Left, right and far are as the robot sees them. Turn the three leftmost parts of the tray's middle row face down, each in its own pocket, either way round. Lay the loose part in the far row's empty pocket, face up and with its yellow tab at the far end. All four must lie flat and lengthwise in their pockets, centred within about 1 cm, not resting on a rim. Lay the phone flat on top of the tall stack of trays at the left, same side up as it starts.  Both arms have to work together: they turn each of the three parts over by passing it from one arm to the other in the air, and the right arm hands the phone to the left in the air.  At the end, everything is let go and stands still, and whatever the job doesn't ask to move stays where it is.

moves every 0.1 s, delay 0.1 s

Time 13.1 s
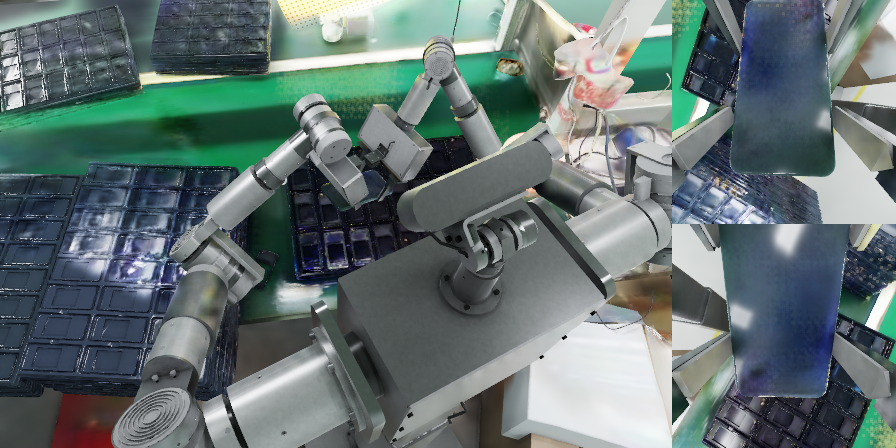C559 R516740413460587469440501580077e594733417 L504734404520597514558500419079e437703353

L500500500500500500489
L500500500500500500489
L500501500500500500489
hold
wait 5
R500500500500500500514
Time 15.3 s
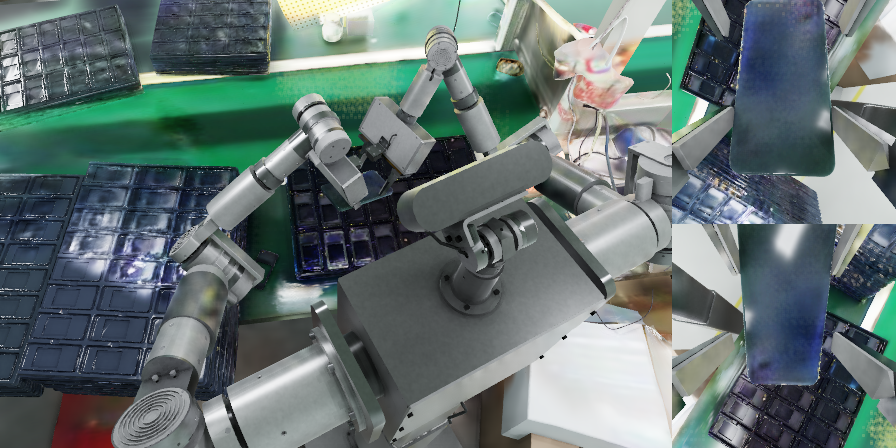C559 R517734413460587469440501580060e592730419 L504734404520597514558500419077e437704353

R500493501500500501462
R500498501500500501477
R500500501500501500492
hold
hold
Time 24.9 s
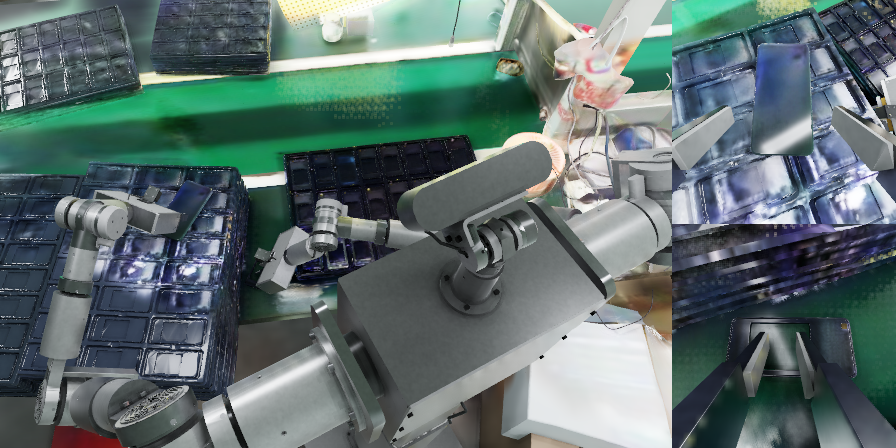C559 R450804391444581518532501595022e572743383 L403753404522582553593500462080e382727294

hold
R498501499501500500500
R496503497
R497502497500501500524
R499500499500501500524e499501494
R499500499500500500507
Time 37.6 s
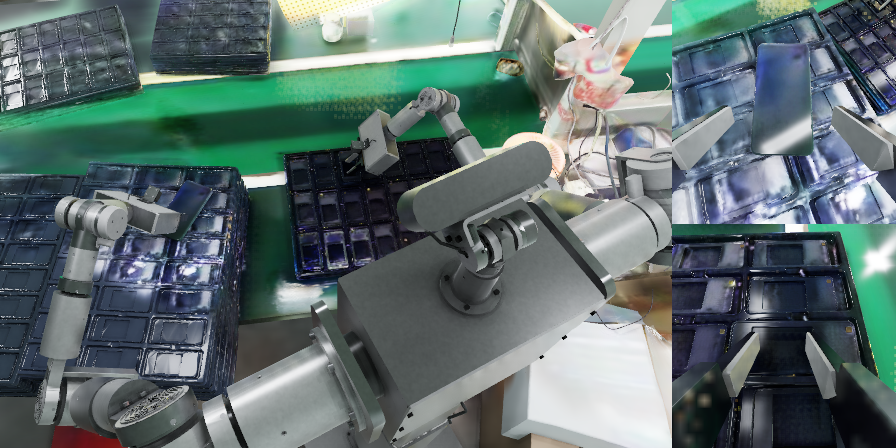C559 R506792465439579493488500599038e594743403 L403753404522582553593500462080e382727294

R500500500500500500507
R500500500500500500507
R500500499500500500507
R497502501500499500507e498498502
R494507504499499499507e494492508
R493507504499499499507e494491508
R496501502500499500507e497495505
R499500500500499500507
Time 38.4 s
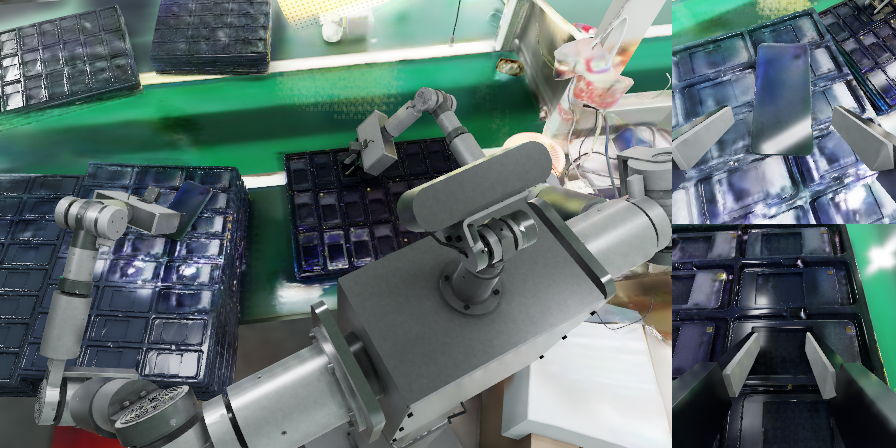C559 R506795466440579491487501599038e593742405 L403753404522582553593500462080e382727294

R500500500500500500507
R500499500500500500507
R500500500500500500507
R497501501500500500507
R495502500500499500507
R497504500500499500507
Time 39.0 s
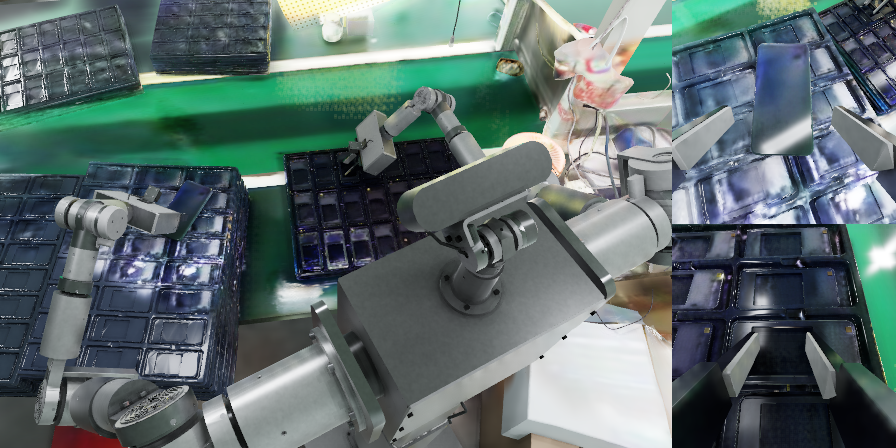C559 R505795467440579491486501599038e593741406 L403753404522582553593500462080e382727294

R499506499500500500507
R500504499500500500483
R500501499500500500483
R500500500500500500494
hold
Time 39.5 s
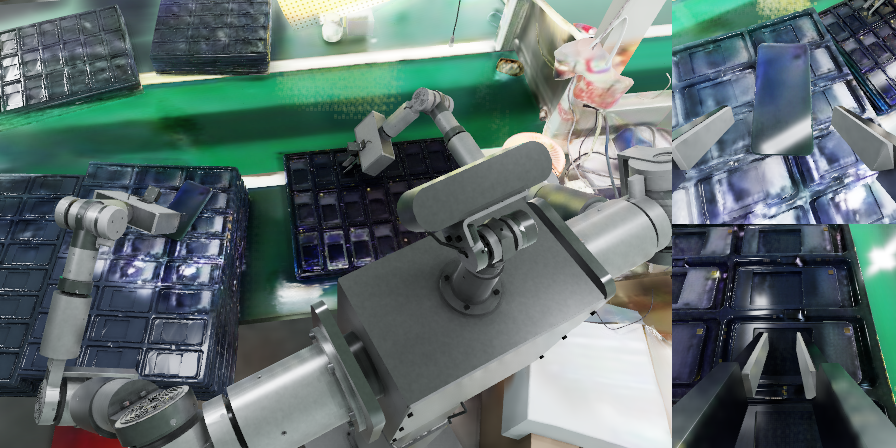C559 R504796467440579491486501599023e593741406 L403753404522582553593500462080e382727294

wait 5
R500495500
R500490500
R500487501
R500486501
R499486500
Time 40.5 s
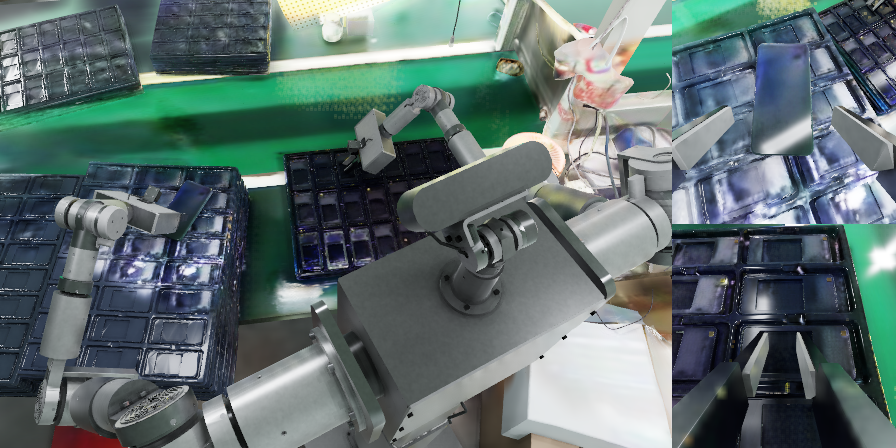C559 R505792466440579490486501599022e592741406 L403753404522582553593500462080e382727294

R499486500
R500492501
R500498501
hold
hold
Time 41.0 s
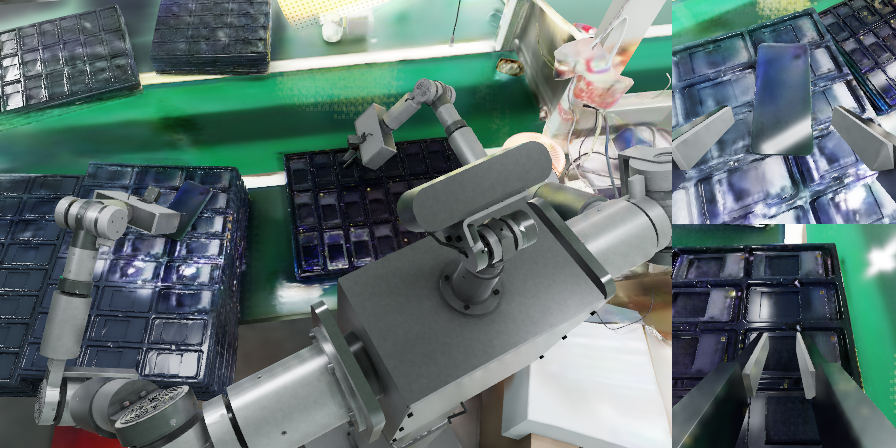C559 R504789467440579491486501599022e592740407 L403753405522582553593500462080e383728293

hold
L500500501e500501499
L500502503502499501500e502504499
L500505507503496501500e505508498
L501508510503495501500e508510499
L502509513505494501500e511513499
L502509516506492501500e513516497
L505509516507492501500e516518497
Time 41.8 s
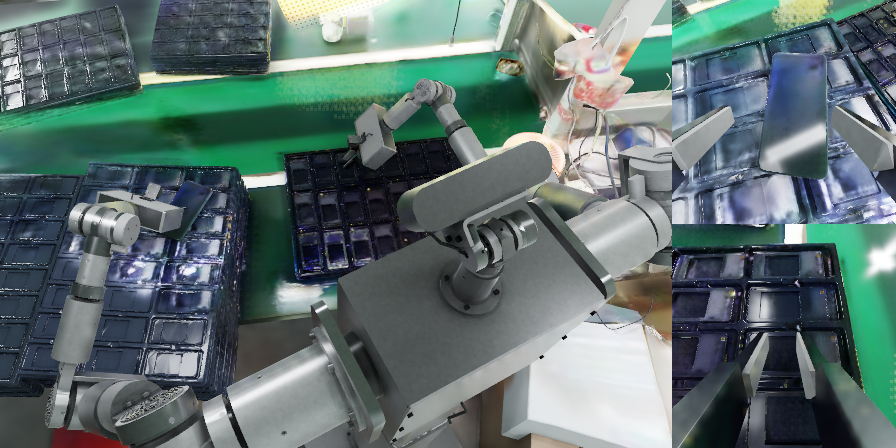C559 R504789467440579491486501599022e592740407 L401755411512577562596506474080e387733292

L507507517509492502500e518520496
L509505518510492501500e520521494
L513503517511493500500e522522493
L514498516513492501500e524522492
L518495513514493500500e526523490
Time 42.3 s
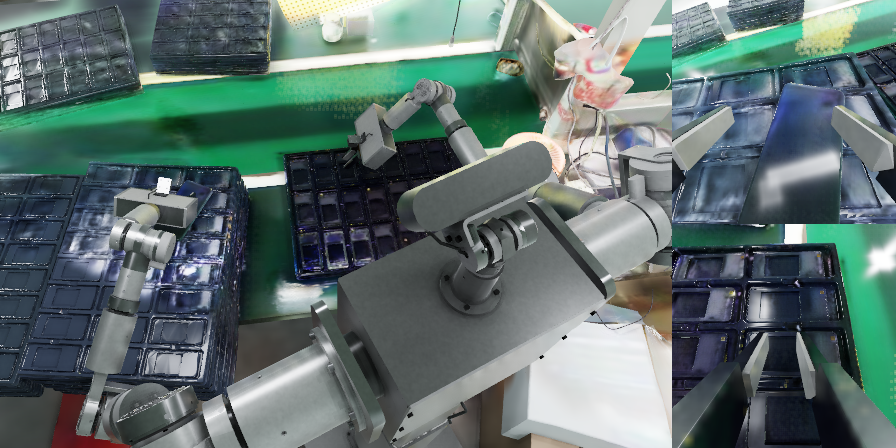C559 R504789467440579491486501599022e592740407 L405755421498562579599513492080e397743290

L522492511514495499500e527522490
L525487509515495499500e528521490
L528483506515496499500e529520488
L530481502515498498500e530519487
L531478500515499498500e529517486
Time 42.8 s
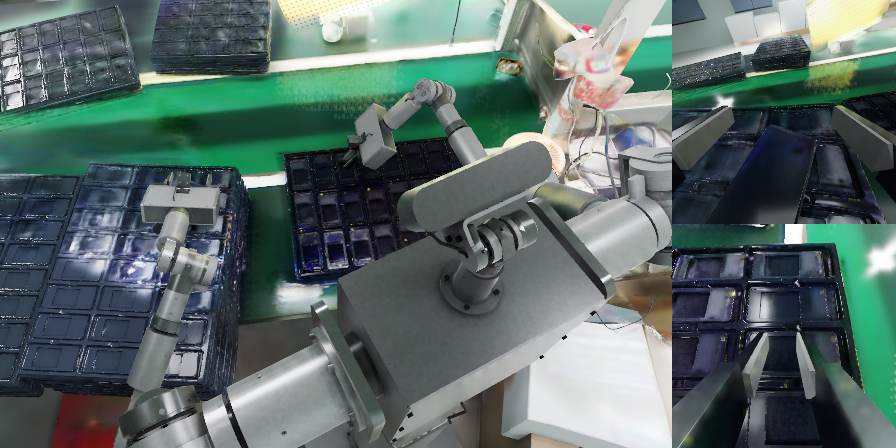C559 R504789467440579491486501599022e592740407 L415746426491538592599513504080e410753285

L532477497515499498500e529515487
L532476494514500498500e528514487
L531477492513501498500e527512487
L530476491512501499500e525510488
L528479490510501499500e523508489
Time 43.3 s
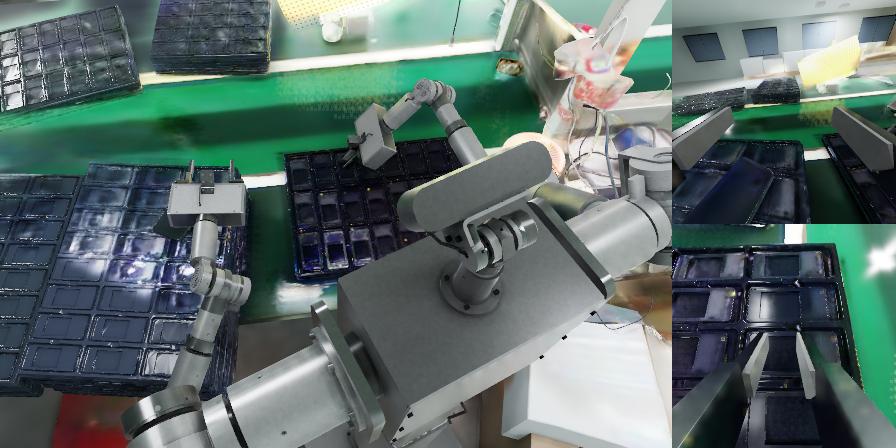C559 R504789467440579491486501599022e592740407 L431732424491511599599509508080e424760278

L526480490509502499500e520507490
L522484491508502499500e517505491
L517487492506501499500e514504493
L513491494504501499500e511503496
L508495497e506502498
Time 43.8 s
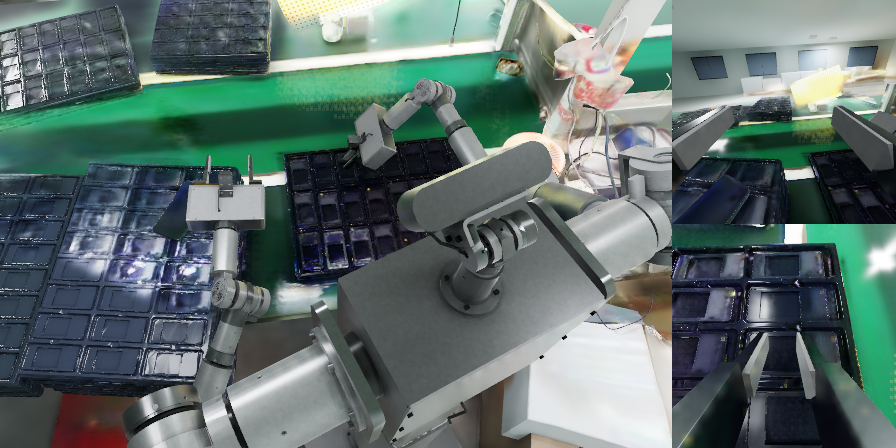C559 R504789467440579491486501599022e592740407 L443722419494496600600506506080e433763274

L502499499e502501499
hold
hold
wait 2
L521533497494500500500e510503492
L569598482480502501500e528506475
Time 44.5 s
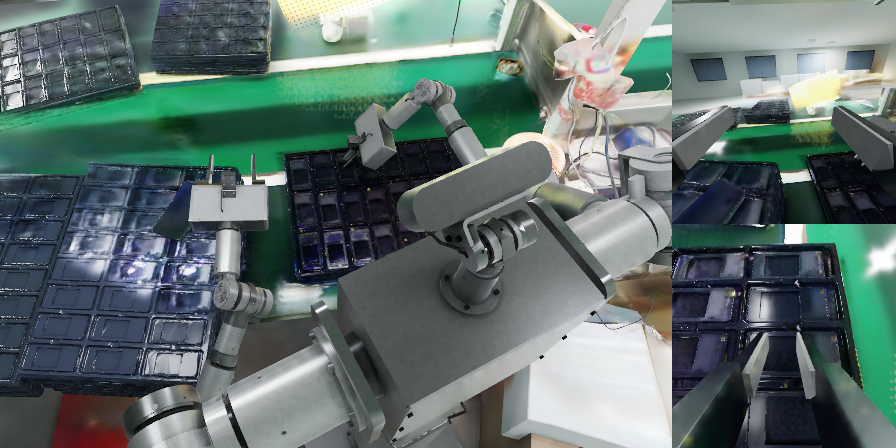C559 R504789467440579491486501599022e592740407 L447725418494498600600506506080e437764271

L607634458472504501500e540507462
L569578468484503500500e526503474
L544541476492503500500e516501483
L523521486496501501500e509500491
L510509494
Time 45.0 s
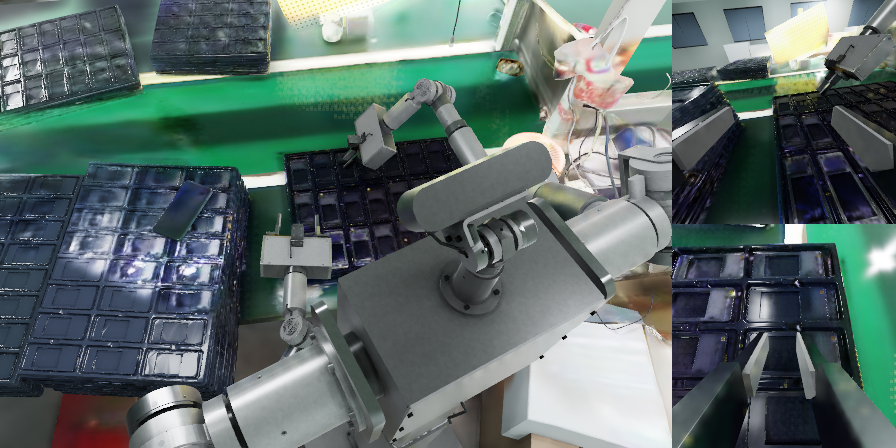C559 R504789467440579491486501599022e592740407 L478763405498525597600509500080e447765262

hold
hold
hold
R493502491499500498500e495500497
R475508468498499493500e481499489
R456512443499498488500e467497479
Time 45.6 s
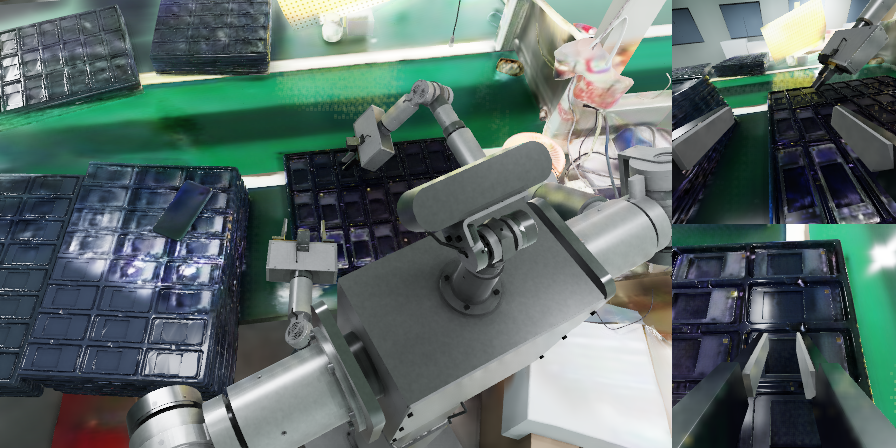C559 R501791461444582489486503599022e588740404 L480764404498526597600509499080e448765260

R446510429501498485500e459495472
R447503427504498486500e458493470
R455497438505499490500e465493472
R471496460504499494500e477494481
R487496483e490497492
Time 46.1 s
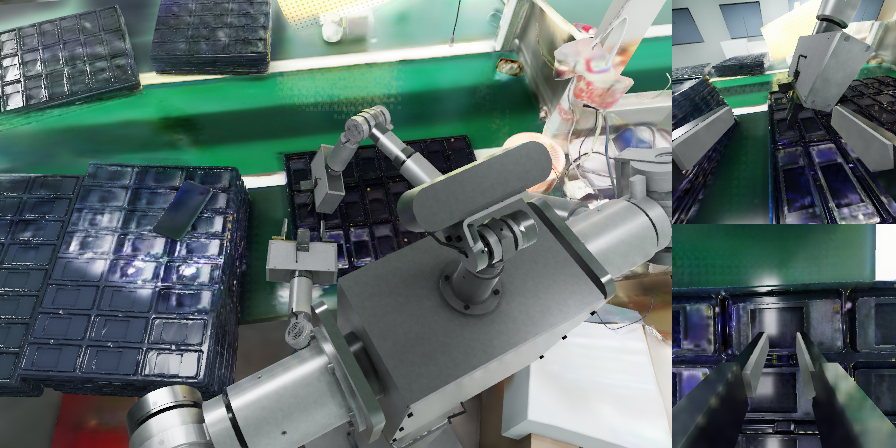C559 R478793429464593494486501599022e573738393 L480764404498526597600509499080e448765260

R496498496
hold
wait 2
R501504502
R501508504
R501509504500499499500
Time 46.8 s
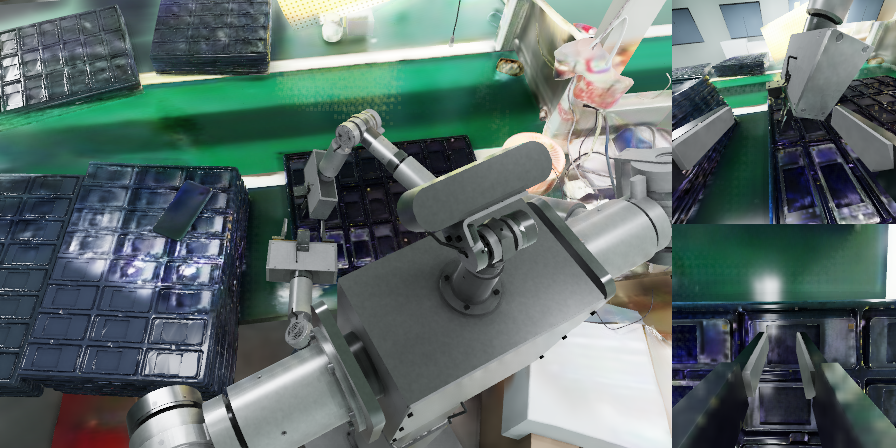C559 R477794429464593494486501599022e570737392 L480764404498526597600509499080e448765260

R501509503
R500505503
R501504502501499499500e504499509
R501504502e505498510
R502504504
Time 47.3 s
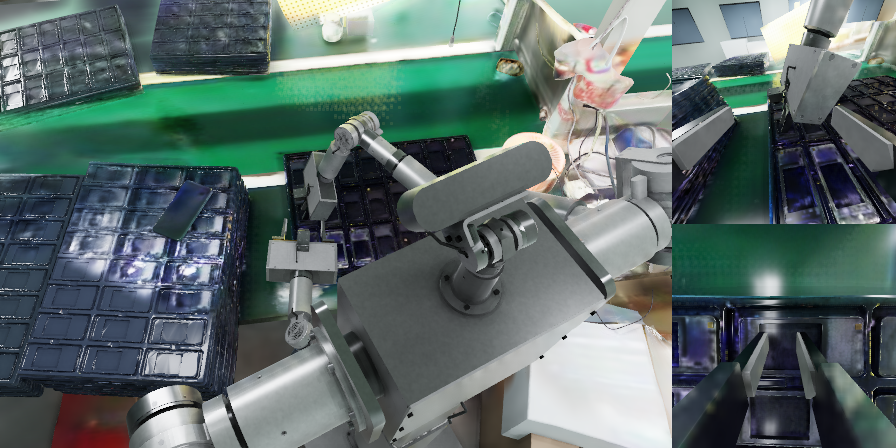C559 R477797430465594494484501599022e571736393 L480764404498526597600509499080e448765260

R501503502
R500501501500500499523
R500500500500500499523
R500500500500500500507
R500500500500500500507
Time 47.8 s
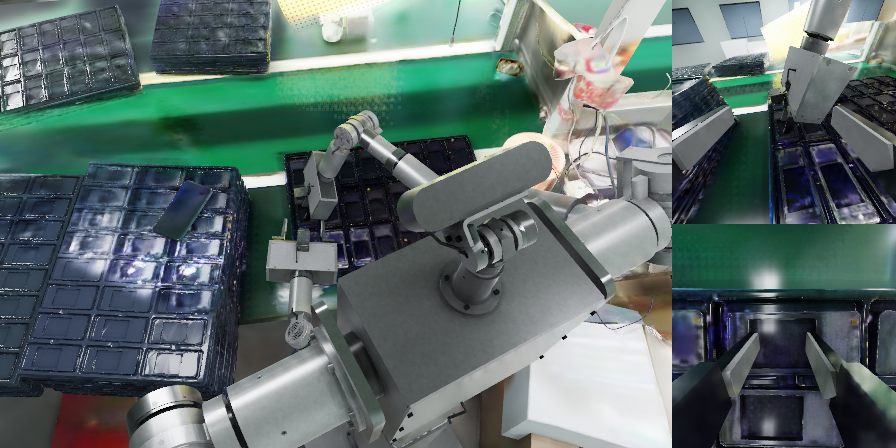C559 R478798432466594494484500599038e571735395 L480764404498526597600509499080e448765260

R500500500500500500507
R500497500500500500507
R500494500500500500507
R499491500500500500507
R499489500500500500507
R499488500500500501507e503498508
R499488500500500501507e504498509
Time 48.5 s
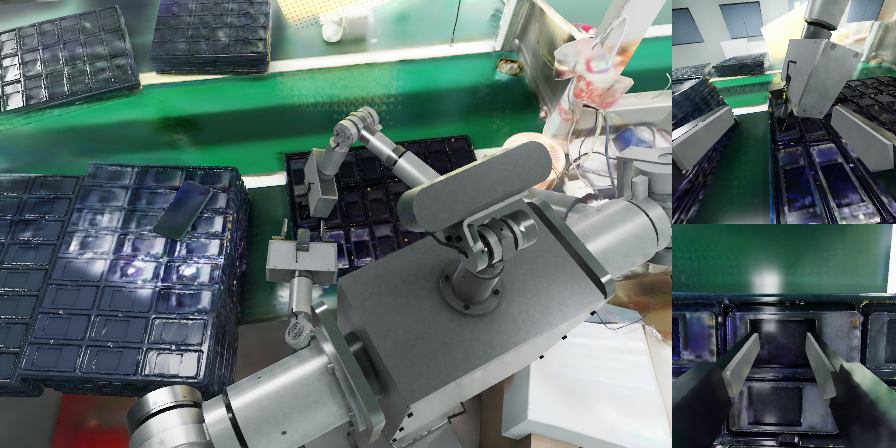C559 R477793430466594493484501599038e571735396 L480764404498526597600509499080e448765260

R501494503501500499507
R500498502500500500507
R500499500500500500507
R500500500500500500507
R500500500500500500507
R500500500500500500507
R499486492495503502507e501500501
R500455474484510505507e503500504
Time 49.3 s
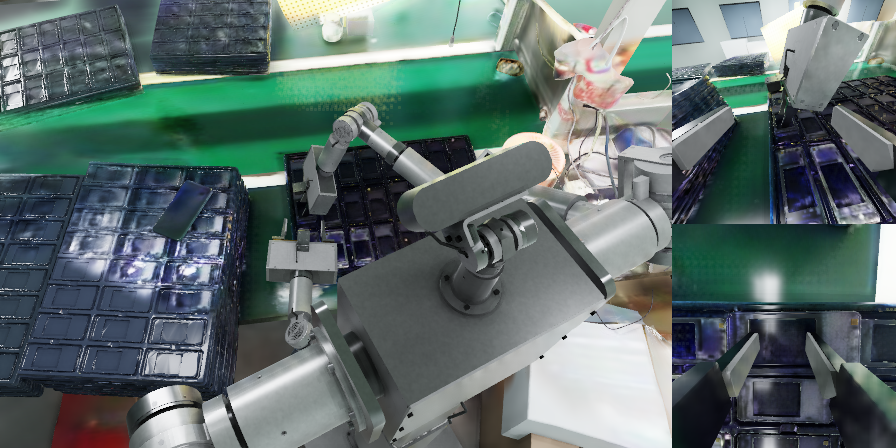C559 R477790429466593491486504599038e572734398 L480764404498526597600509499080e448765260

R503433464478513506507e504499506
R506445474484509504507e503498505
R504477492494503502507e501499503
R501496500499500501507
R500500500500500500507
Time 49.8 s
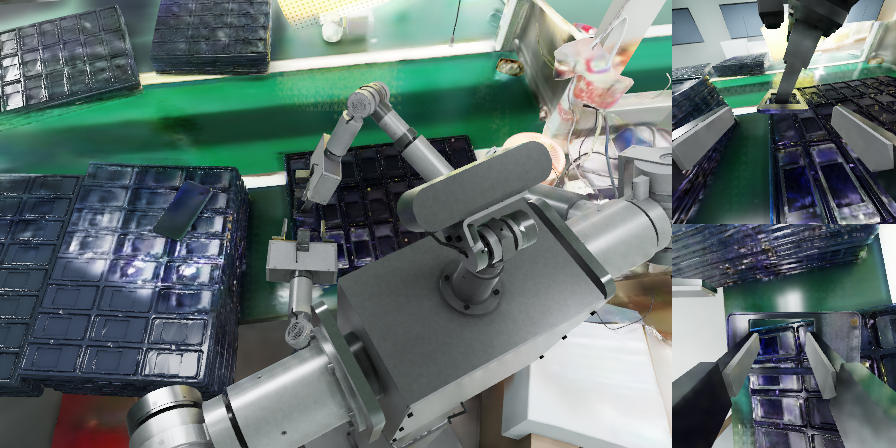C559 R479769418458587475498526596038e573734399 L480764404498526597600509499080e448765260

R500500500500500500507
R500500500500500500507
R500499494500500500507 L500500500500500500494
R500498488500500500507 L500500500500500500494
R500498489500500500507 Le514500494
R500498489500500500507 L500500500500500500492e518500492
R500497487500500500507 L500501500500499498493
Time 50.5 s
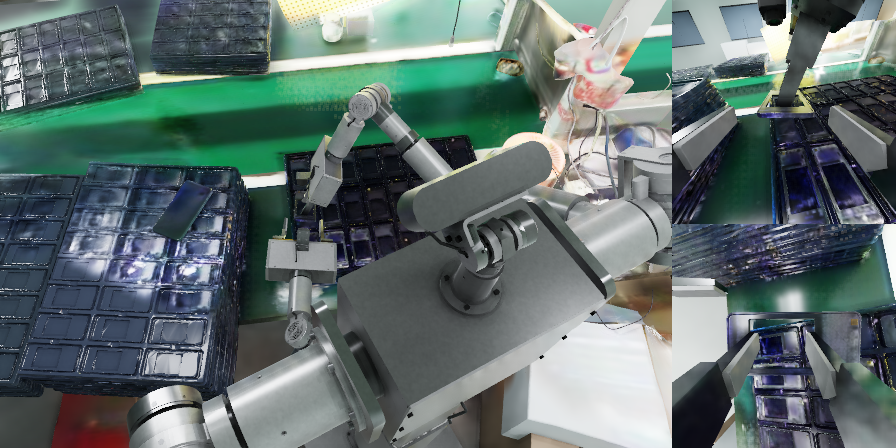C559 R479768416458587476499526596038e573735398 L480764405498525597600510500073e451765259

R500497488500500500507e504502502 L500501500500500500492
R500497491500500500507e504501504 L500500500500500501493
R501500497501500500507 L500499500500500500478e515499494
R500500499501500500507 L500500500500500499479e513499495
R500500500500500500507 L499500500500500499492
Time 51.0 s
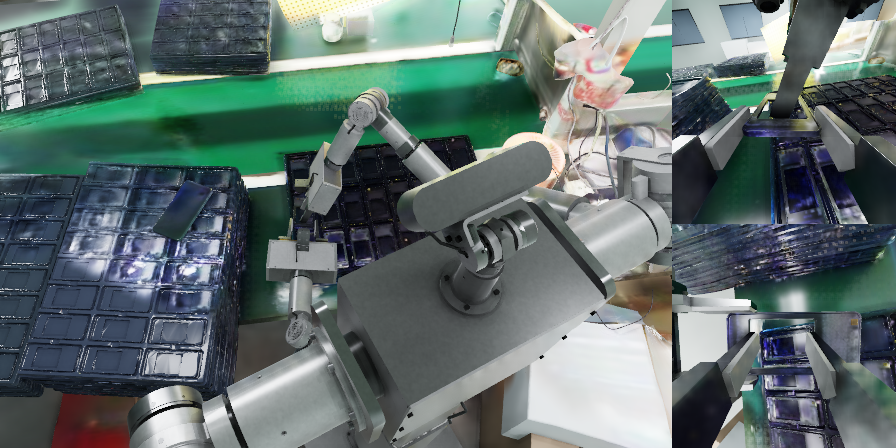C559 R479766410458587475498527596038e574736397 L480764405498526597600509500051e454765258

R500499500500500500507 L500500500500500500493
R500500500500500500507 L500499500500500500493
R500500500500500500496
hold
hold
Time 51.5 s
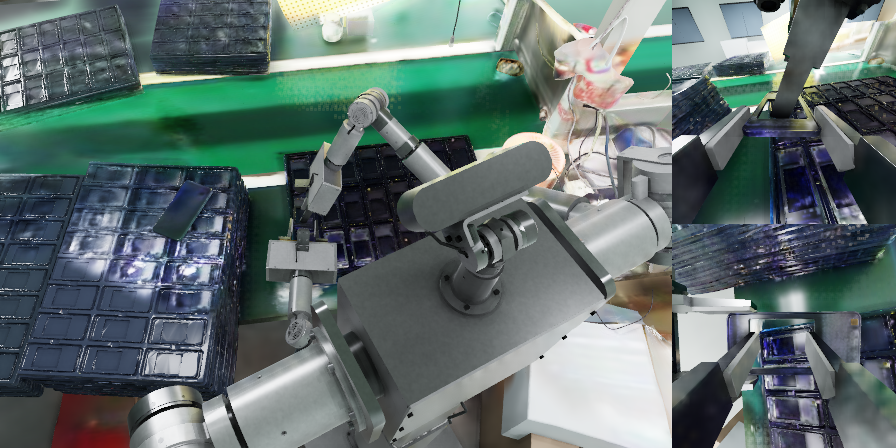C559 R479767410458587475499526596035e574736397 L480764404498526597600508500051e455765258

hold
hold
hold
R500495502
R500490503
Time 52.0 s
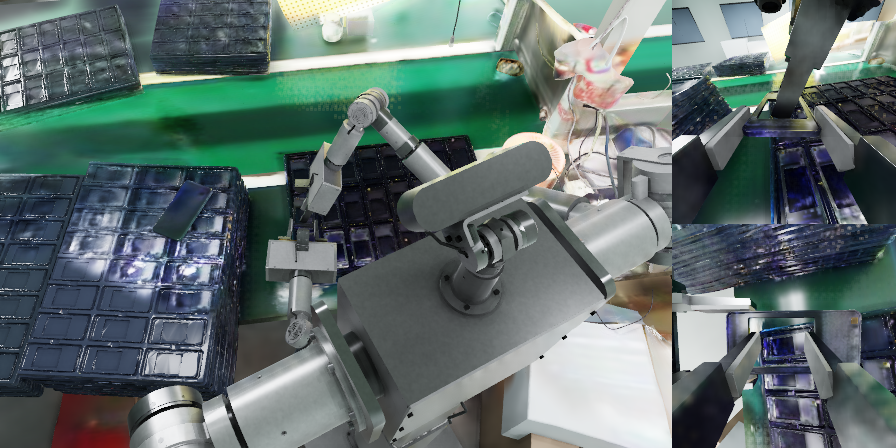C559 R479766410458587475498526596035e574736398 L480764404498526597600509500051e455765258

R499488504
R499492503 Le511499496
R500493503 Le512499496
R501493503e502495510
R501492504e502494511
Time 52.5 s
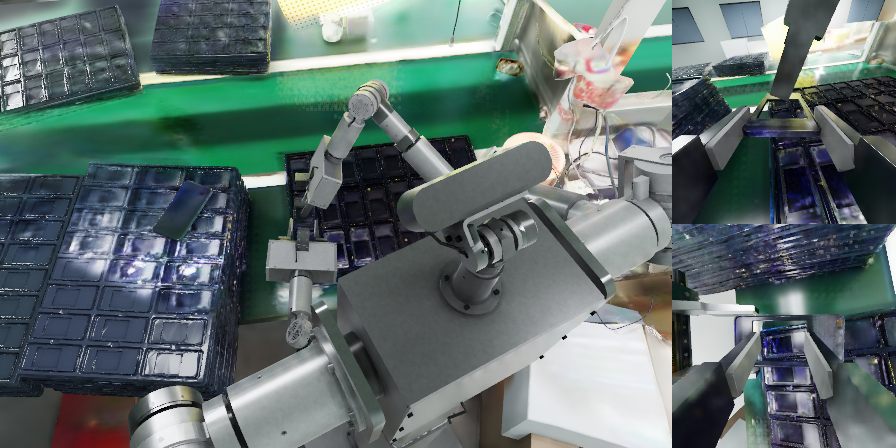C559 R479762411458587475498526596035e573734399 L480764404498526597600508500051e456765257

R502495506
R501496504 L500500500500506522490
R501496504 L500500500499512543490
R500498503 L500499501500508527490e486500506
R501498504 L500498501501507526490e495500503
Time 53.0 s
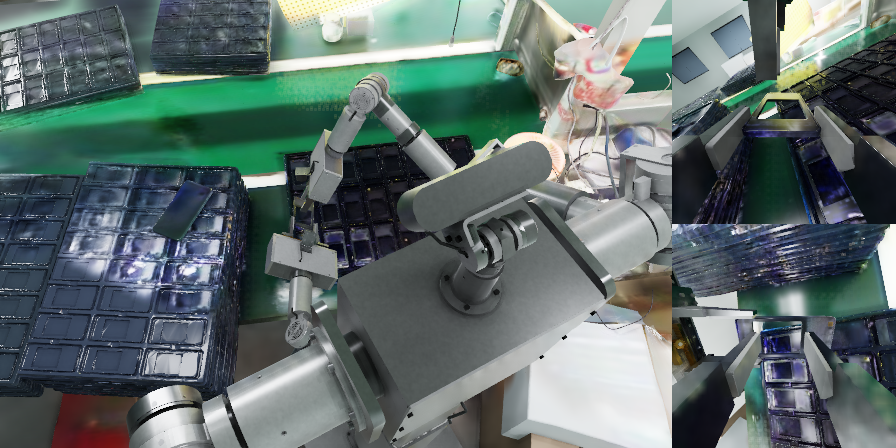C559 R479759413458587476498526597035e573732403 L480764405499525597589545489051e447765261

R501498504 L499501499499509537490
R500498504 L500500501499508527490
R500499503 L500499501500509532490e489499506
R500499504 L501499501500512544490e488499507
R500499503 L501500500500507525490
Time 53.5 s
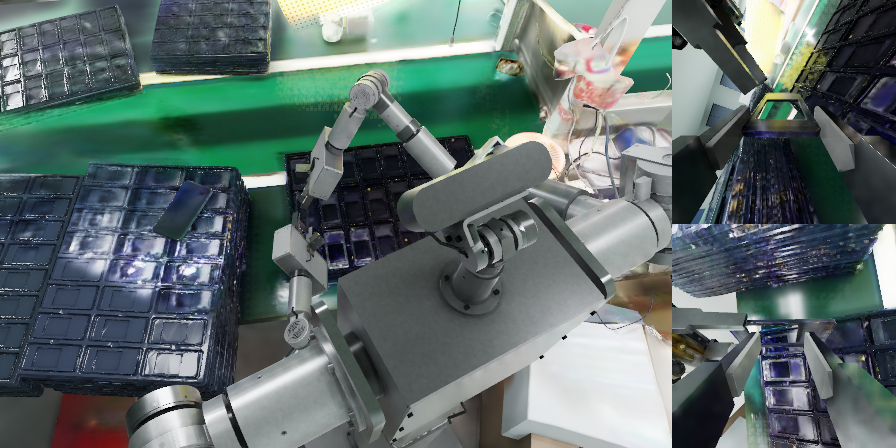C559 R480759415458587476499526597035e573731404 L480764404498526597536590477051e440765265

R500500502500500500513 L500499501500507525490
R500501503500500500513 L500500500499510538490e488498508
R500501503 L500498501500508528490e500500500
R500500502 L500500500499507526490
R500500502 L501501500499509534490
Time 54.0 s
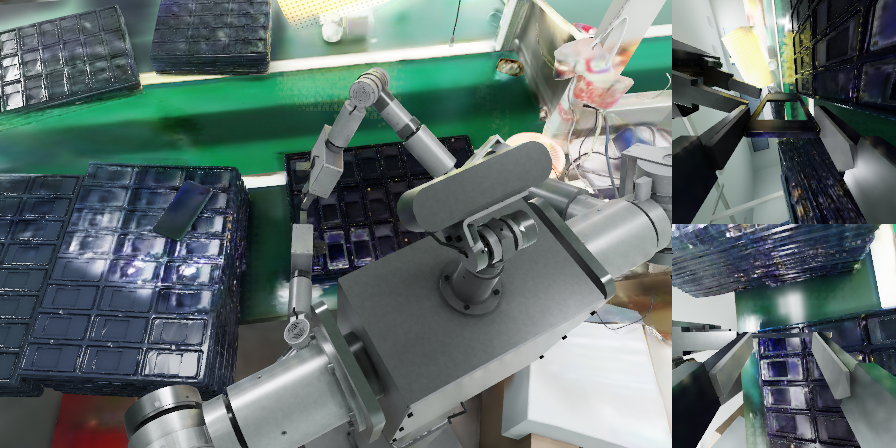C559 R480759416458588476499526597048e573731404 L480764404498526597486596474051e435764268

R500500502 L501499501500509529490e493498505
R500500502 L500499501500509529490e500500499
R500501502 L500501500499508531490
R500501503 L501500500499508531490
R500500503500500500512 L501499501500509532490e504501497
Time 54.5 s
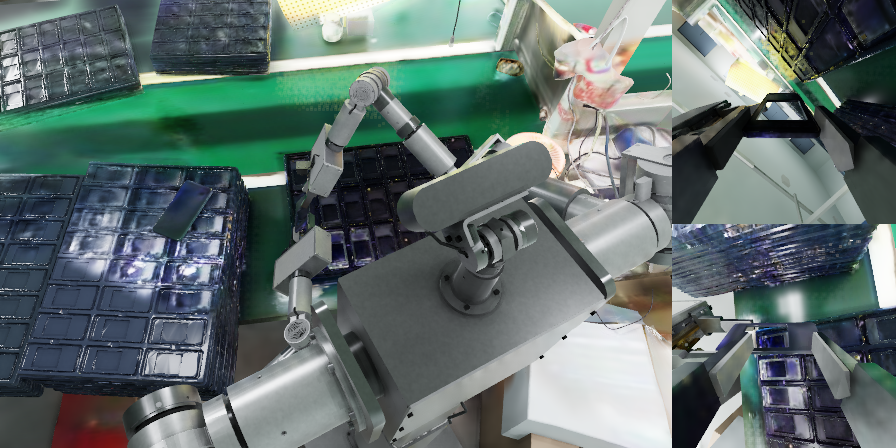C559 R480759418458588476499526597048e573730405 L480764404498526597425564481051e430763272

R500500502500500500512 L501499500500509532490e506502495
R500501502 L500501500499508531490
R500501502 L500500500499508531490
R500501502 L501498501500509532490e504501497
R500501502 L501500500500509531490e506502495
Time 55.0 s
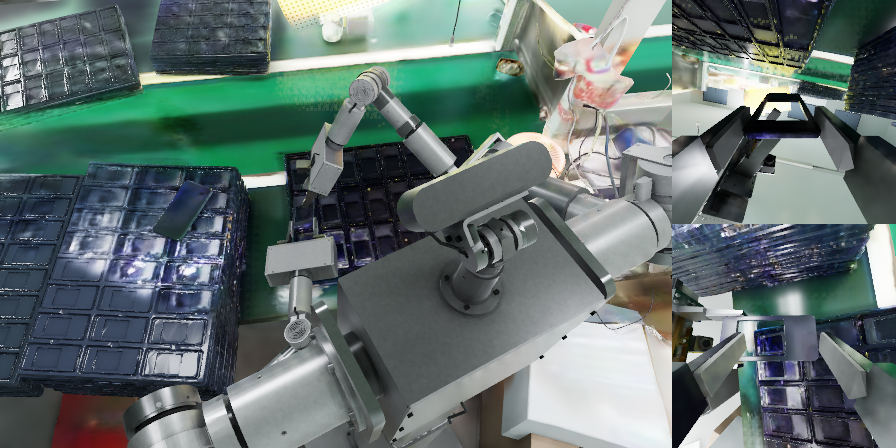C559 R480760418458588476499526597060e573730405 L480764404498526597401512495051e430763272

L500501500499504516490
hold
hold
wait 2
R498510502e501502499
R495528506499499502500e505508496
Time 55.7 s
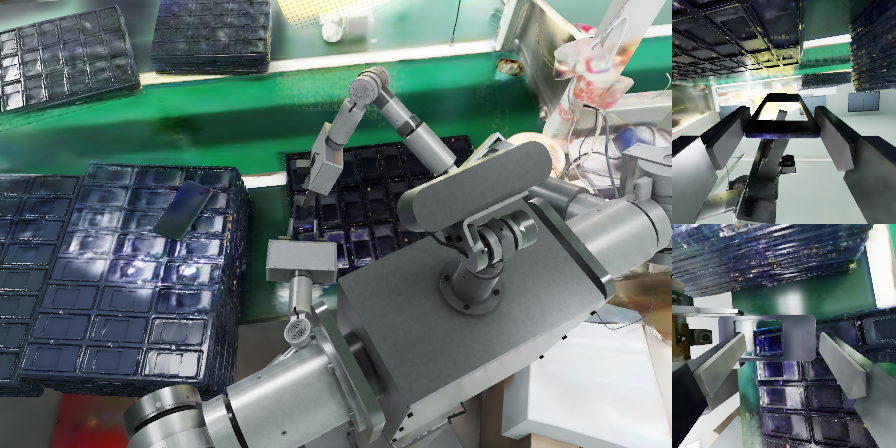C559 R479761420457587476498526597060e574731405 L480764405498526596400491500051e431763271

R497532506e507509495
R501518502e504505497
R501504500
hold
hold
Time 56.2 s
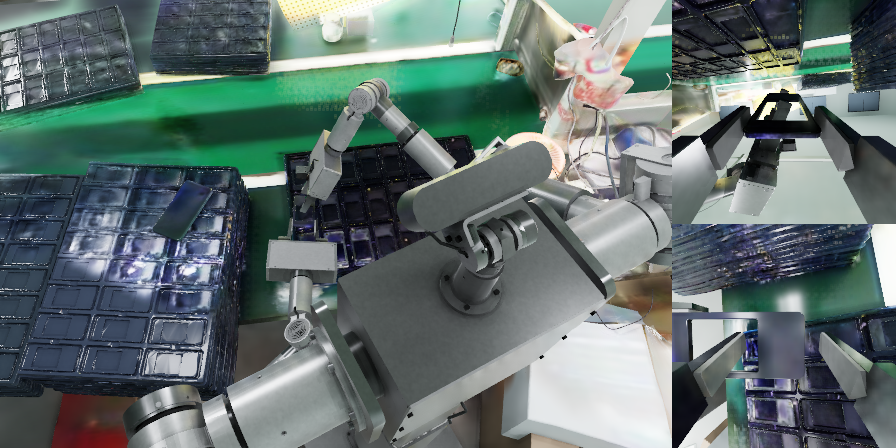C559 R478769421457586475497527596060e575732404 L480764405498526596400491500051e431763271

hold
R500500500500500500466
R500500500500500500466
R500501500500500500485
R500500500500500500492
R500500500500500500492
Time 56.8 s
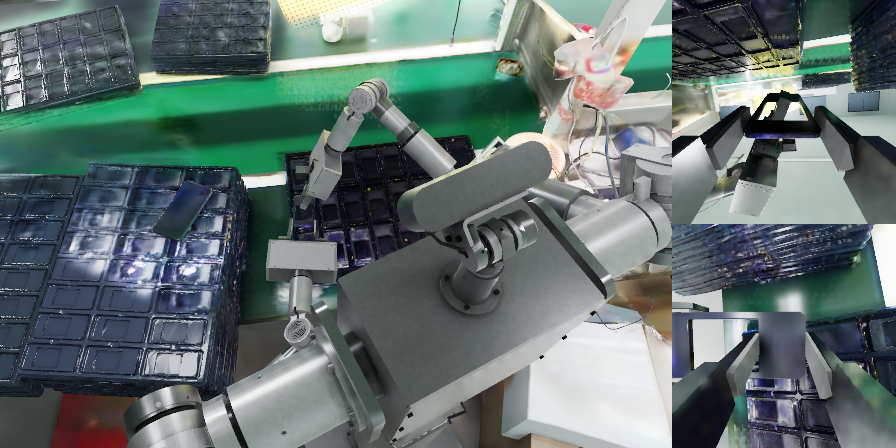C559 R478769421457586474497527596035e575732404 L480764405498526596400491500051e431763271

R500500500500500500492
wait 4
L500500500500500500530
L500500500500500500530
L500500500500500500514
hold
hold
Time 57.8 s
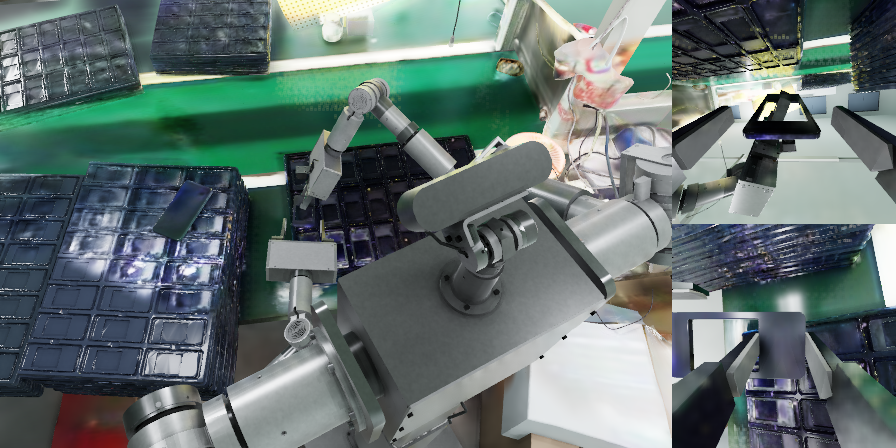C559 R478769421457586474497527596035e575733404 L480764405498526596400491500080e431763271

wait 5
R498507505503499501490e501502499
R495525519510497501490e502504497
R495543533517495500490e503507495
R498551537519493499490e504508494
R501546533518492498490e504508494
R503531521512494498490e503506496
